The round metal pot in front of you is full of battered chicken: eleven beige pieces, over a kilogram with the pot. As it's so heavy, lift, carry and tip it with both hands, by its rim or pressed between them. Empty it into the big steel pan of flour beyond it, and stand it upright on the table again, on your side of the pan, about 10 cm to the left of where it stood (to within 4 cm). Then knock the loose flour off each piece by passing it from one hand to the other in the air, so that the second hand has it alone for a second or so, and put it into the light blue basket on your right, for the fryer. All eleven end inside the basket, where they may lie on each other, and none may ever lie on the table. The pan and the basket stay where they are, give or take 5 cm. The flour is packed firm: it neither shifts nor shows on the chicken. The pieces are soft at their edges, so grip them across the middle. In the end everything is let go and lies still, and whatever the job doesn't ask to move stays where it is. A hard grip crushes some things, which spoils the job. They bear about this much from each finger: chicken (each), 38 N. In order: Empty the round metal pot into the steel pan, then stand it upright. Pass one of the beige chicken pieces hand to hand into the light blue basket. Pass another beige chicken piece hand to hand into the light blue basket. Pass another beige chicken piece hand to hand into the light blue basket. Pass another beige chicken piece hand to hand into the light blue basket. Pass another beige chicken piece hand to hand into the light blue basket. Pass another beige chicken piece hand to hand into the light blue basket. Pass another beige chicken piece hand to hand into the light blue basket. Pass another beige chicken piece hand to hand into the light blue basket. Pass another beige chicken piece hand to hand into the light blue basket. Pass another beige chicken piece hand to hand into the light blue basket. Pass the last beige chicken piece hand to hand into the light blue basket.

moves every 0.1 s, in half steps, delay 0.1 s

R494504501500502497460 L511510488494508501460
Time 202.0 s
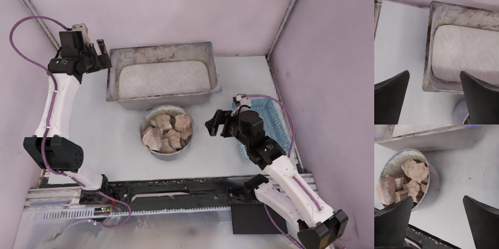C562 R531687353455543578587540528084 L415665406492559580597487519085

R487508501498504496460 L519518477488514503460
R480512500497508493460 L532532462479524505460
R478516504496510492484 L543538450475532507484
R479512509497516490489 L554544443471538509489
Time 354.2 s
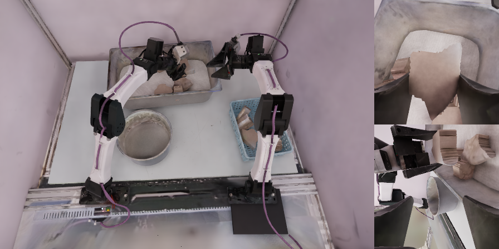C562 R527683415407527526532593517083 L500696427578546542539518410063

R480470528514494508500 L534422487518514486490
R482476524513494507500 L534424487518512486490
R486476522513496507500 L533424489518512486490
R488476521514496505500 L530426489515512486490
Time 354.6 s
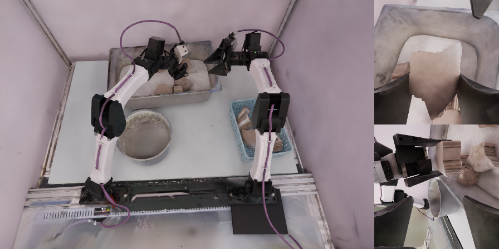C562 R525682419406524525529594520083 L503694426579545541537519409063

R488476521514496505500 L530424492516512484490
R489474519514496505500 L527426493516512484490
R491476516514496505500 L525436493515512486490
R495480511512498504500 L523442492514510488490
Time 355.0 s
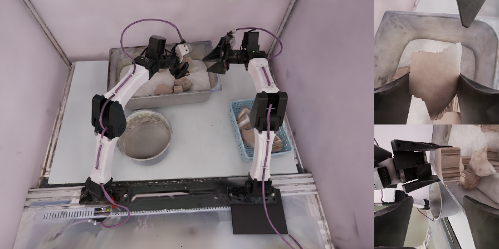C562 R523681420405522524527594521083 L504692426580543541536520409063

R499478509512498501500 L522442494514510488490
R499480509512498501500 L522444494514510488490
R500482507512498501500 L521442495514508488490
R499486504509498501500 L518444496513508489490
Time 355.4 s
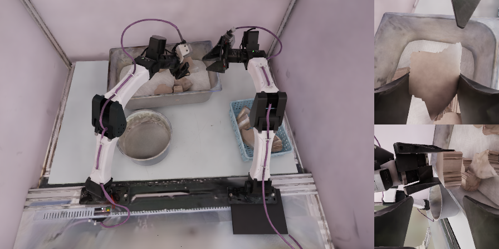C562 R523680421405520523526594523083 L505691425581543540535520408063

R499494502507500500500 L513448499513506489490
R499494502 L507458500510504493490
R500496503 L502474501506500495490
L497484500
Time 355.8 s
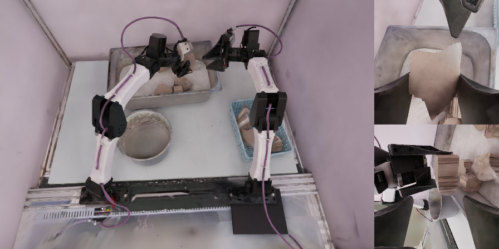C562 R523679422405519524525593526083 L507687425584538539532522408063

L496486499
L494490498
L495492496
L495494496
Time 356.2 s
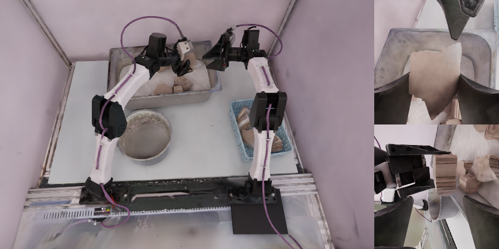C562 R523679422405519524525593527083 L508685425585536539532524408063

L496502499
L497510500
L497518500
L497518500
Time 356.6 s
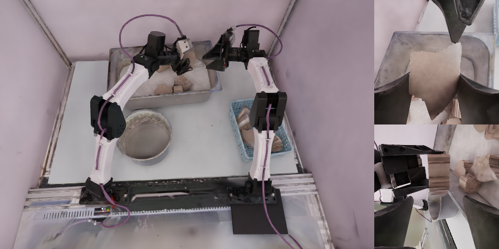C562 R523679422405519524525593527083 L507682425585535540533525409063

L497518500
L499514502
R498496499 L498510503
R500496500 L498508503
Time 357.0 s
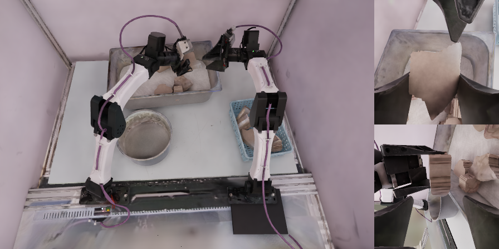C562 R523679422405519524525593526083 L507684425585536539533524408063

R500496500 L499508502
R500494500 L499508502
R500494500 L500506500
R500494500 L499506502
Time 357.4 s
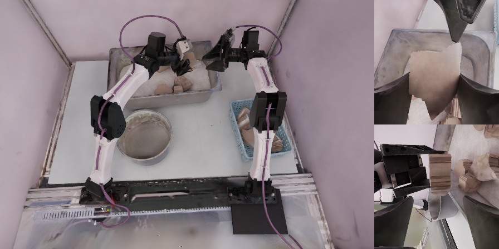C562 R523680422405519524525593526083 L507684425584536540533524409063

R500494500 L500506500
R494500501489498502500 L500506500
R490506500478494506500 L500506500
R482514502464492509500 L500504500
R475532504452490512500
R461558506446488513500
R452570505446490510500
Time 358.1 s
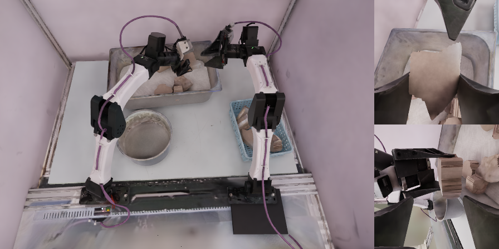C562 R520676423404518521522595521083 L507684425584536540533524409063

R438560504460492508500
R429540506473494507500
R432528513486496505500
R437536519490498503500
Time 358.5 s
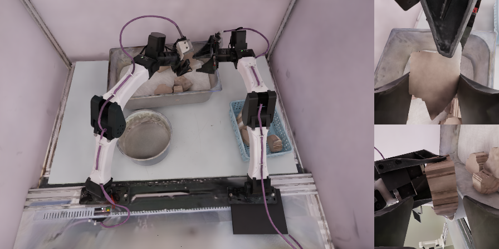C562 R509680422402517513518598506083 L507684425584536540533524409063

R462544522490502500500
R478548524490502500500
R489540519493502500491
R496536519493502500491
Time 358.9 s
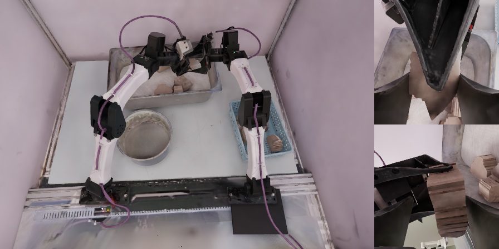C562 R504681422402517513518598504082 L507684425584536540534524409063

R500536517493502500482
R501536516494502501482
R501534516496502499482 L504502498
R501526513497500500482 L505504496
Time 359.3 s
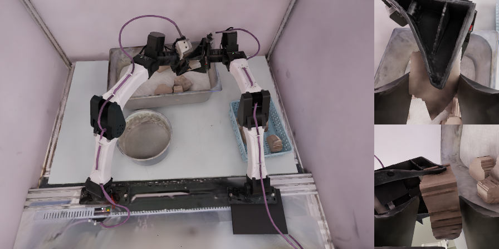C562 R503683423403518514519598502058 L506684426584536541534524409063

R500520510499500502482 L505504496
R501514508499500502482 L505504496
R502506504500498500482 L505502496
R502508504498500499482 L504498498
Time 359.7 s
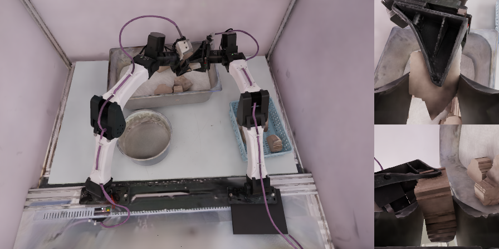C562 R503685424402517513518598502040 L506684425584537541534523409063

R503506502498500499482 L504498498
R504506501498502499491 L505498496
R504506501498502499491 L505498496
R504506501498502499491 L505498496500504500522
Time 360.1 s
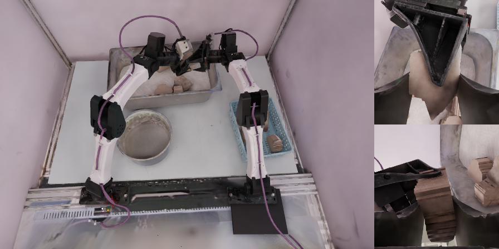C562 R503685424402517513517598502039 L506685426583537541535524409063

R503506500 L505498496500504500522
R501506498 L505498496500504500518
L498504503
R500494497 L489512509
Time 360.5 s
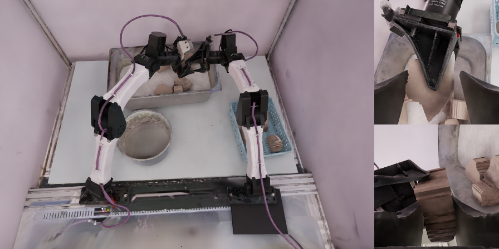C562 R503687424403518513518598500039 L509683423586535538531523408084

R500488497 L486512512498494503500
R500486497 L489510512500494503500
R501486498 L482502504
R502486497 L476494500
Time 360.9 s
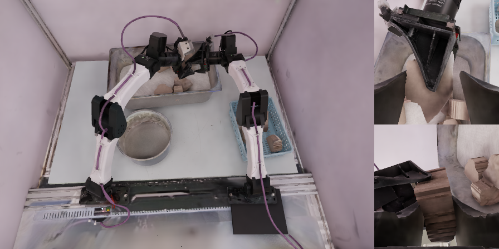C562 R503688424403518513518598499039 L509684423585536537531522408084

R518484496 L457484488
R530482492 L435472480
R550478482505498496490 L419462476503494500500
R570476471507500490490 L412454476501494498500
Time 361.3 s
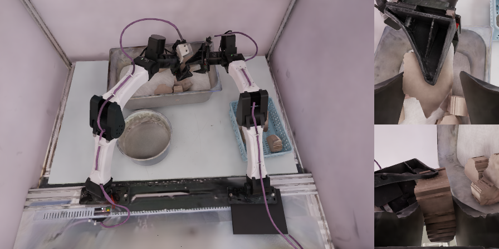C562 R504688424403518513519598501039 L504687422584539538532521408084

R580470457507502483490 L420466492502490497500
R576458442511500478490 L429486503501488498500
R566452429514498473490 L436510513500484500500
R561458426514498471490 L438522524500482500500
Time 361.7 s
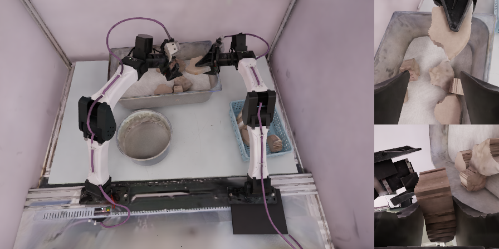C562 R517687420405526516527596503039 L493687422582541541537519409084

R561466426512498469490 L435520532503478500500
R563474427511498468490 L432516540503474500500
R567482428509500467490 L430518543503472500500
R571488425506500467490 L431522544503472500500
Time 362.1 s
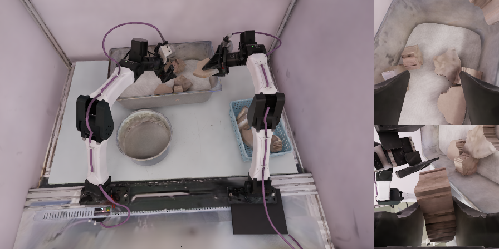C562 R524684413409537518539592510039 L486693426578543546543518411084

R569494424503500468490 L431532544500470500500
R567496425503500468490 L431540544497470500500
R567498425503500468490 L431548544496470499500
R567500425503500468490 L430558546494470501500
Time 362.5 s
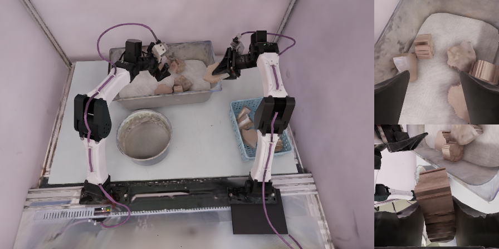C562 R535682404416550522554583515038 L477696432571543555553519417084

R568498426505500469490 L428566545492470501500
R567498428505500469490 L428564545493470503500
R567502428503500468490 L430560543494470501500
R566502429503500468490 L430556543494470501500
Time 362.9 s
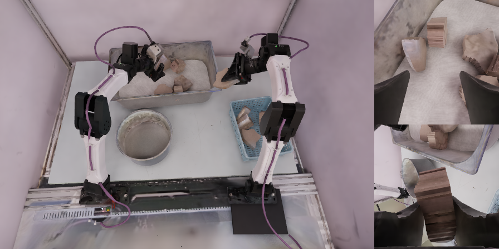C562 R544682397423559526564575518038 L470704437565547560561517422084

R565506426503500468490 L440544536497476500500
R567506428503500468490 L450536528497480500500
R567508428502500470490 L464520519500484500500
R566508429502500470490 L475504514501488498500
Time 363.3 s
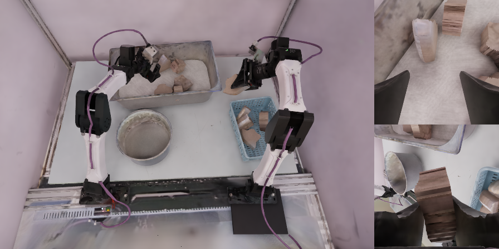C562 R553682389433568530574564521038 L463711440559550564567515427084

R566512429502500470490 L482498512504490498500
R567514428501500468490 L483498510504492498500
R566512429501500468490 L483498510504492498500
R566514429501500468490 L484500508502492497500
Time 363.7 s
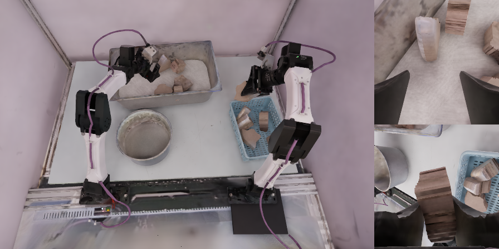C562 R563682381444575535583551523038 L463712441558549565568515428084

R566516429501500468490 L485502507501494498500
R562518431499500470490 L488504503
R546514450499500477490 L493502500
R542514456500498480490
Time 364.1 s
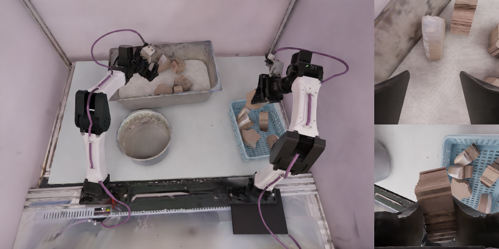C562 R574683372457581540590536523038 L460711442556548567570516431084

R535514461497498483490 L502500497
R536516464497498483490 L504496498
R532512469498500486490 L503494500
R522510476498500489490 L503494500
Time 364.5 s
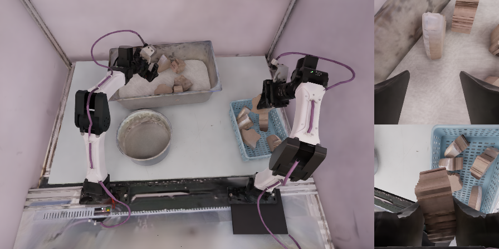C562 R578684368463584540592530524038 L460712442556549567570515431084

R518508478499500492490 L503494500
R517508480499500492490 L503494500
R520508480499500492490 L503496500
R520508480499500492490 L503494500
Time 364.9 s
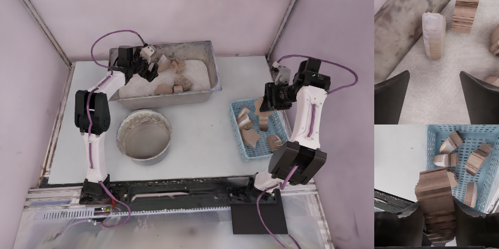C562 R580685366466584541594526524038 L460712442556549567570515431084

R520510480499500492490 L503496500
R516510482497500493490 L503496500
R512508487496500495490 L503496500
R507506490 L503496500
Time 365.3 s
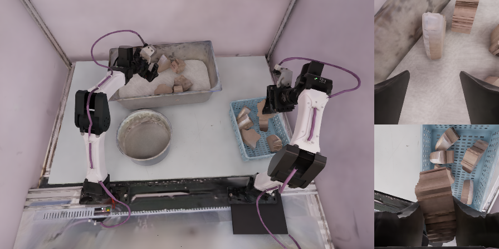C562 R582685364469585543594522524038 L460712442556549567570515431084

R505506494 L503496500
R505506494 L503496500
R503506492 L503496500
R503506492 L501496498
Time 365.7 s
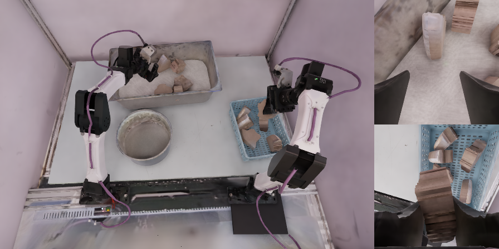C562 R583685364470585543595522524038 L460712442556549567570515431084

R500504493 L503496500
R500504493 L501496498
R499504494 L501496498
R497504493 L500496500
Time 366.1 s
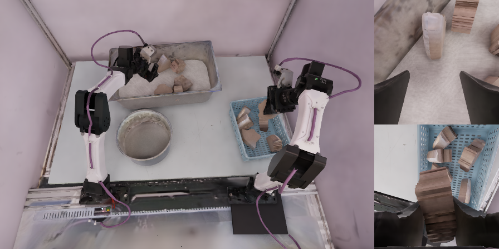C562 R583685364470586542595521524038 L460712442556549567570515431084

R496504495 L500496500
R496504495 L500496500
R498502496 L502496501
L502494501
L502494501
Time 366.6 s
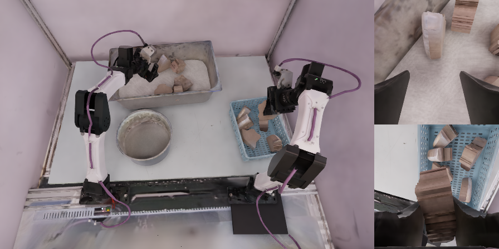C562 R583686363470586541595521524038 L460712442556549567570515431084

L500496500
L500496500
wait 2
R501512513500496497490 L512504511
R502526524499492494490 L521512525
R506544539498488489490 L532522541
R509558556498482486490 L539550548
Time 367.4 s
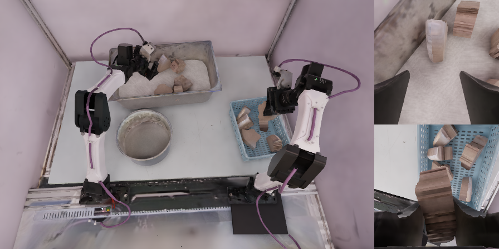C562 R583687363470587540595521524038 L461708445556546569571517431084

R508566567498480482490 L544584544489498502500
R512566573501478481490 L544600539484496501500
R512564573504480478490 L533590533486494502500
R513562574505480479490 L525574530487494501500
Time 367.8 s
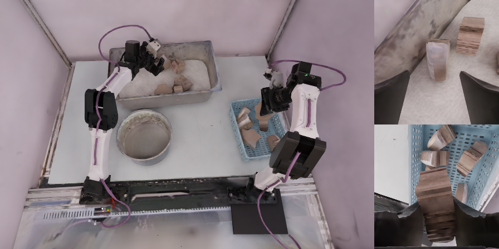C562 R584698370472590533593517532038 L469713453558545568569518430084

R513562574504478478490 L512556521489494502500
R513562574504478478490 L505548511489494502500
R513562574504478478490 L499548502489494502500
R512558575505478479490 L498550496489494502500
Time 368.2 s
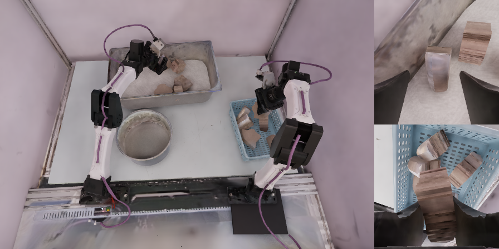C562 R585707376476593528591512540038 L471714456558545568569518430084

R511558570508482481490 L498548499489494502500
R510558564510484483490 L498548499489494502500
R509560553512490487490 L500546497492494501500
R505570538511494491490 L501536498493496503500
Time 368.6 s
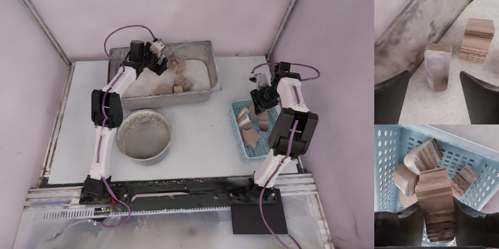C562 R586717383480595525588506547038 L470717456556546568570517431084

R501580526506496495490 L501518498
R501582526506496495490 L501508498
R502562528508496496490 L498504499
R501548526508496496490 L497504498
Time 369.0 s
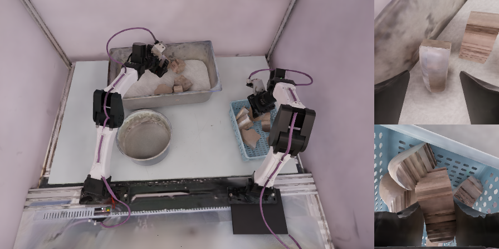C562 R586728383481595525588505548038 L471720456555548568571516431084

R500526524508496496519 L498504499498500499491
R501518523508498496519 L498504499498500499491
R501516523508498496516 L498500499500500500482
R498514516 L498500499500502500482
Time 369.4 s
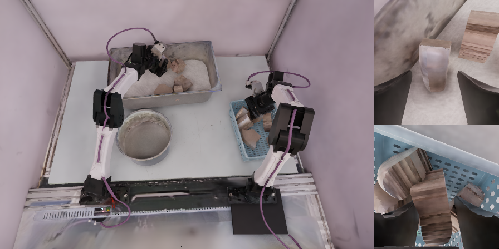C562 R586731385481594527587504548055 L471720456555549568571516431074

R499512514 L498500499500502500482
R499512512 L499498502501502498482
R497512510 L500498500501502498482
R498510506 L503498500501502498482
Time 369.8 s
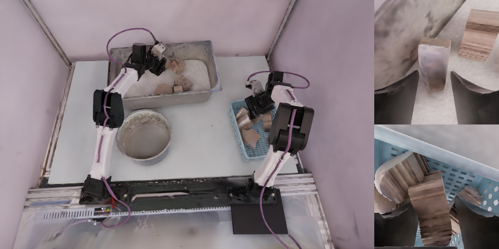C562 R587732386482594529587502549056 L471721456555549568571515431044

R499506502 L504498498501502498482
L504494501501502498482
L502494501503502500482
L502494501503500500482
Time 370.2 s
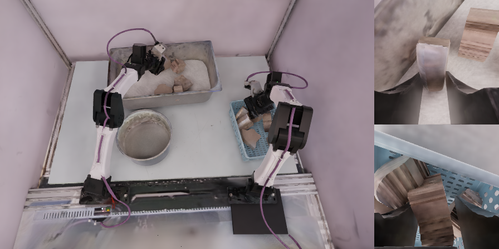C562 R586733387482594529587501549056 L471721455555549567571515431034

L502494501503500500491
L502494501502500501491
R501482496 L497480498500500500491
R503468492 L493466493
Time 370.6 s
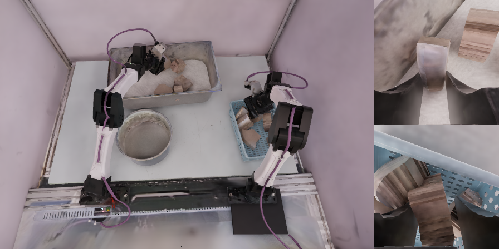C562 R586733387482594529587501549056 L471721455556548568571515431033

R508432486 L487438483
R511394481 L482408474
R511366488 L483400468495500496490
R508350496 L483392468496500492490
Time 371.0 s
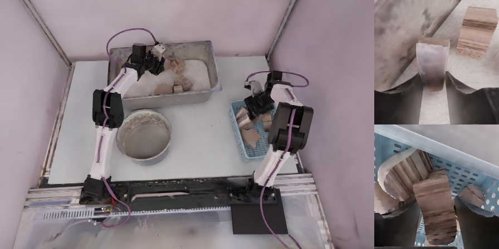C562 R586728385482595526587503550056 L471720453556551566570513430033

R504360491503502502500 L484392474498498489490
R488380486495504511528 L484404474491496481490
R471396486489506519528 L487416471484492474490
R449416488483510530521 L489422467478492469490
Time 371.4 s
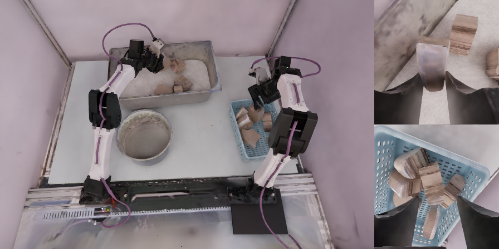C562 R587709388482594530586500550073 L471714449558552563570507429033

R431440493478514541500 L492422467477492466490
R419462493473516547500 L496418465476492465490
R407464495471516551500 L497412466477492464490
R404456500474516550500 L499408467477492464490
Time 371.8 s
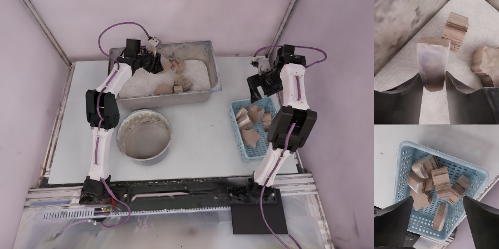C562 R581701390472592526588514546083 L471712445562553557573487433033

R404450503477516550500 L499408467478492462490
R405450505477518552500 L499408467477492464490
R406452504475518551500 L501408468477492464490
R405452508474518553500 L502412467475492462490
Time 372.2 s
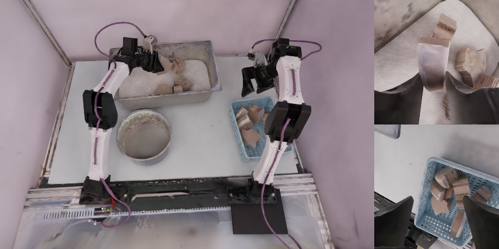C562 R569696395454586521585536538083 L472708441569551552572464440033

R404452510475518551500 L502416467475492462490
R403452511476518554500 L501418468475494462490
R404452510476516554500 L501420468474494464490
R405450515477516552500 L501422471475494462490
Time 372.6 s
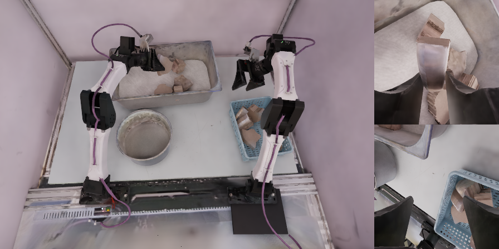C562 R557693399439578518579555529083 L473705437574548547567445450033

R407450519477516552500 L502424470474494464490
R408452522477516552500 L502422470475494462490
R408452522477516552500 L503416475478494462490
R410452529479516554500 L504414478480492463490
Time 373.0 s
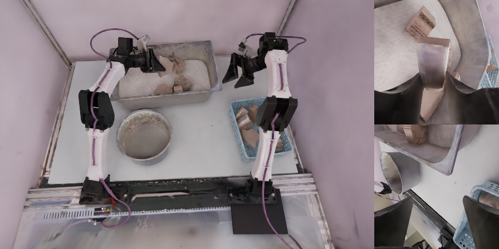C562 R546690402427566515568571518083 L475703433579544542559428464033

R411452537483516552500 L504412481480492463490
R412454543484516553500 L503412482481494462490
R414460544484514553500 L504412484481494462490
R417466544483514552500 L502412484481494462490
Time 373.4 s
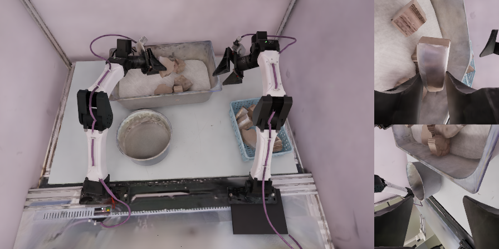C562 R534688407417553516554584506083 L476700430584538539549415478033

R419456548487514552500 L502414484480494463490
R421446549491514550500 L503412485482494463490
R422430550495512551500 L505410486482494463490
R423412548503512551500 L504410488482494463490
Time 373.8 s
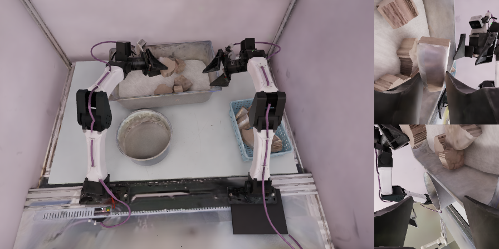C562 R524695413411541517540591490083 L478698428587532537537408493033

R424400547505510551500 L504410488482494463490
R427408543505508548500 L504410491484494464490
R433418538503506544500 L504414491486494468490
R443430528503504537500 L503416492491496471490
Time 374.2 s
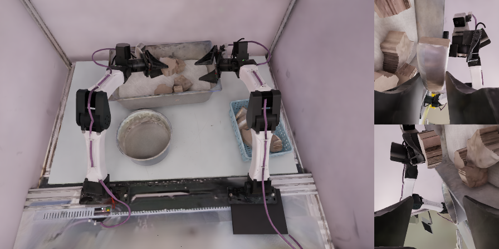C562 R512690421406522525519597484083 L480695427590524537522403510033

R459444527502502531500 L503418492495496476490
R471458523501502526500 L503422492498498479490
R476474522499502522500 L503426492500498483490
R480484518497502518500 L504428491503498485490
